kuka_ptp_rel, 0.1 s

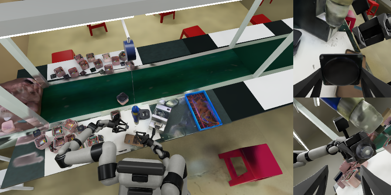R joints 38 27 -16 -123 48 18 -55, 296 66 134, 35 86 36, 66 5 -75, 47. L joints -4 74 -27 -109 45 -5 -66, 348 163 120, -1 -94 -35, -94 -11 31, 52. Camera -82 -20 1304, 51 3 -86, 8 -100 2

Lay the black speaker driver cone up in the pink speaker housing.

R: PTP_REL {A1 -0.17, A2 0.53, A3 -0.29, A4 0.18, A5 0.25, A6 -0.60, A7 0.08}
R: GRIP(48.5)
L: PTP_REL {A1 -1.43, A2 -0.41, A3 -0.07, A4 0.13, A5 -1.56, A6 2.10, A7 -0.22}
L: GRIP(41.8)
